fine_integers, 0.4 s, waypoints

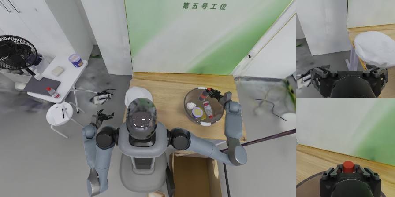R 494 -558 265, 83 31 -47, 35 -94 0, 32. L 305 328 143, 79 -23 -57, -26 -96 2, 103. Camera -176 -24 1310, 47 0 -88, 3 -100 2
49376,-55799,26516,-25096,-4527,-15063,3188,30466,32782,14328,26403,-3425,13869,10320

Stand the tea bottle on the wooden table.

51224,-55680,34060,-25098,-4555,-15052,0,30466,32783,14328,26403,-3424,13869,10320
